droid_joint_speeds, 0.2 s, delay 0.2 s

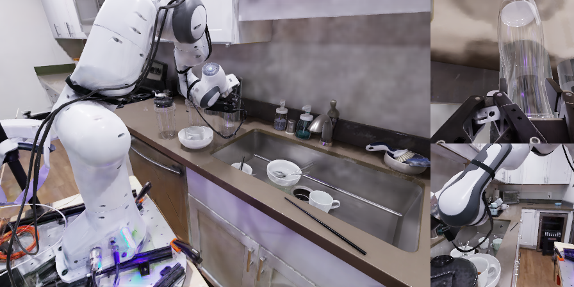R joints 7 33 23 -116 14 196 -25, 686 338 127, 62 40 -67, -53 85 1, 48. Camera -25 -493 480, 53 71 -47, 80 -60 -1

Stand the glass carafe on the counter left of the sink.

[0.01, 0.03, -0.01, 0.01, -0.01, 0.00, 0.00, 0.91]
